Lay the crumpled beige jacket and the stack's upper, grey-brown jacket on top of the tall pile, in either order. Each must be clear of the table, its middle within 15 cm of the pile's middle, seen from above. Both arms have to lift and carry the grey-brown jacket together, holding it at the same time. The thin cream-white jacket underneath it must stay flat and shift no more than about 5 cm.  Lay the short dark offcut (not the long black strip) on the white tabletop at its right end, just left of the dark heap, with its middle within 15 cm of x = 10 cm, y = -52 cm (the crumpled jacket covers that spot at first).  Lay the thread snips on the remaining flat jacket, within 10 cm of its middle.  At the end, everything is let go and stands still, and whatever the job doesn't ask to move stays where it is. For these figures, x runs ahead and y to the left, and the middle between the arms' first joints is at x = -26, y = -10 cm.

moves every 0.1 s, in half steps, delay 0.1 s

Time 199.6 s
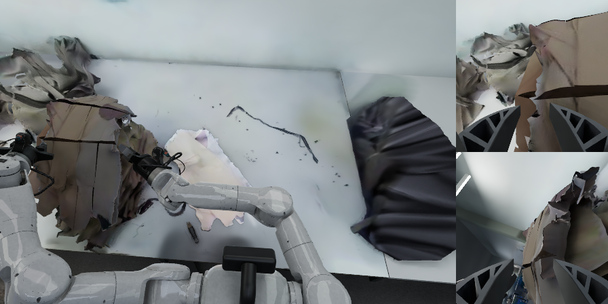C555 R408690390424494564518594531040e537699339 L334687393473551582593535509039e400657275

hold
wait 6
R502498494498500498500e504494502
R510496473499494492500e522478508
R520496445501488484500e543458511
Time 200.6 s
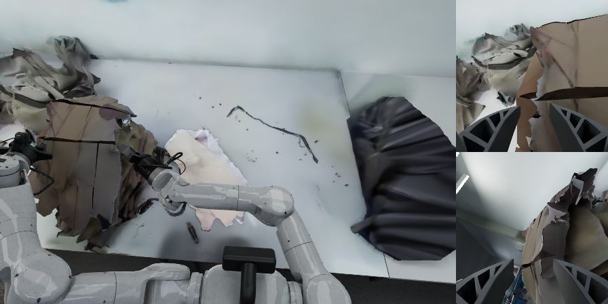C555 R409690389423496564519594529040e539697340 L334687393473550582593535509039e400656275

R536506424502484474500e561442512
R549518409502482468500e572432507
R563526408502482466500e576428501
R568536415504486466500e571434495
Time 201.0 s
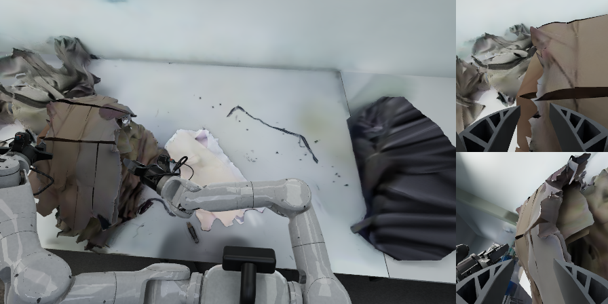C555 R417692373417511555533589532040e550686341 L334687393473550582593535509039e400656275

R563534432504490470500e557446490
R541526455501494480500e535466492
R517510483501498492500e514486497
R504504496
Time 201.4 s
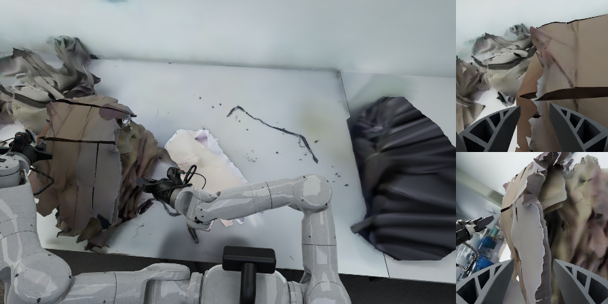C555 R427697362417524551546581536040e559677340 L334687393473550582593535509039e400656275

hold
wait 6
R501544488499496488500e494502502
R517654459499490454500e480504501
R557770430500484412500e460504499
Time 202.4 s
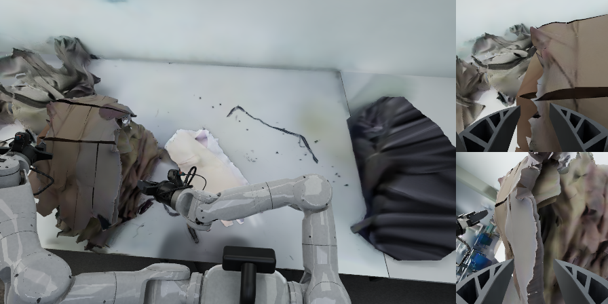C555 R428706360419532549553577536040e559677340 L334687393473550582593535509039e400656275

R616820418504480388500e446504496
R586688452505488432500e466502498
R611656466509488434500e468504496
R650662475514486419500e464504495
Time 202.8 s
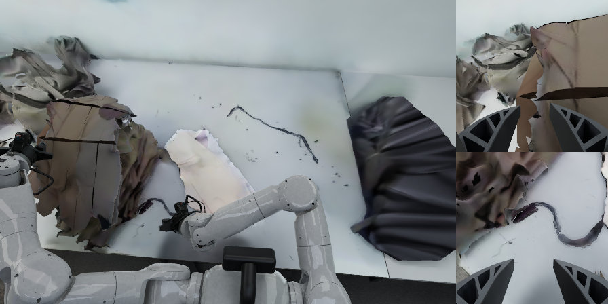C555 R447755348448573544583533545040e551677340 L334687393473550582593535509039e400656275

R630628477511488435500e468504496
R551546494504494476500e486500497
R510508499
hold
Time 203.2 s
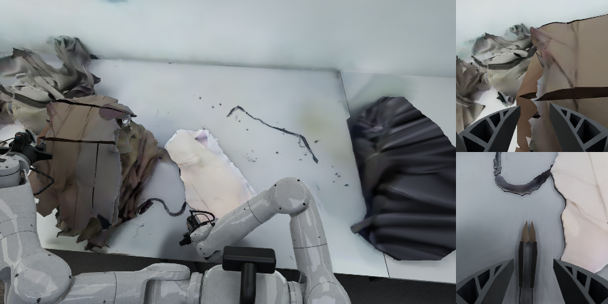C555 R466774345473585545586500551040e547678339 L334687393473550582593535509039e400656275

hold
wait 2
R496506500500500500494
R496510500500502500494
R496514500
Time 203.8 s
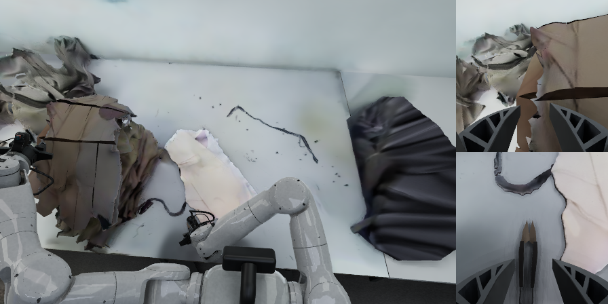C555 R466775345473585545586500551036e547678339 L334687393473550582593535509039e400656275

R496512500e501528508
R496510500e503530508
R498510498
R498508502
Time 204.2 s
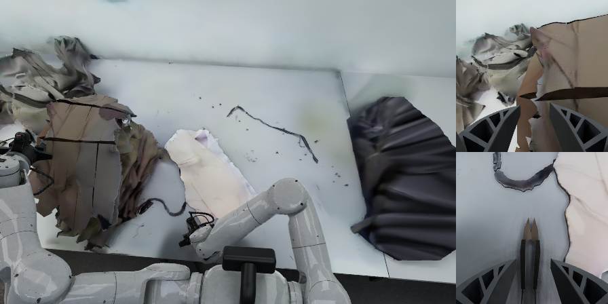C555 R466777345473585545586500551034e547682340 L334687393473550582593535509039e400656275

R498508502
R496508500
R496508500
R498508500e502524506
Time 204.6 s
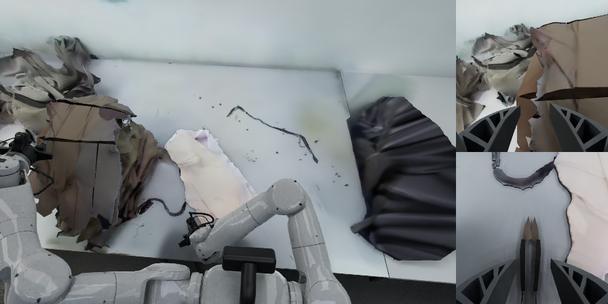C555 R466779345473585545586500550034e546683340 L334687393473550582593535509039e400656275

R498508500e504526506
R498508500
R498506502
R498508502
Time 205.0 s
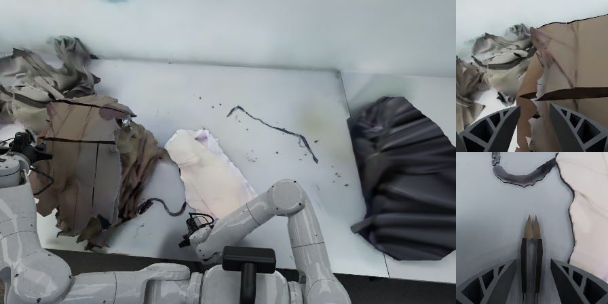C555 R465780345473585545586500550034e547686341 L334687393473550582593535509039e400656275

R496508500
R496506500e500522504
R498504500e502520504
hold
